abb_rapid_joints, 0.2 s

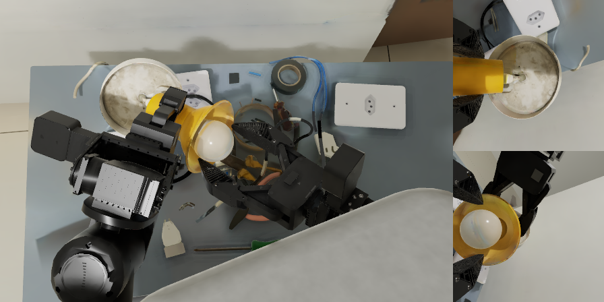R joints 29 -8 15 -124 -6 18 26, 356 18 175, 68 69 -25, 64 -72 -25, 73. L joints 12 1 -13 -125 88 14 71, 414 75 150, 57 -21 -79, 69 -39 60, 51. Camera 145 34 908, 26 -4 -96, -14 -99 0
T_ROB_R: MoveAbsJ [28.8,-8.3,15.5,-123.7,-5.6,17.9,26.1], vmax, fine, tool0;
T_ROB_R: g_MoveTo 73.2;
T_ROB_L: MoveAbsJ [11.9,1.0,-12.8,-125.2,87.6,13.7,70.8], vmax, fine, tool0;
T_ROB_L: g_MoveTo 51.0;

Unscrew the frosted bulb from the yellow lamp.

T_ROB_R: MoveAbsJ [25.5,-11.7,18.6,-121.9,-9.1,17.8,21.5], vmax, fine, tool0;
T_ROB_R: g_MoveTo 69.0;
T_ROB_L: g_MoveTo 9.9;
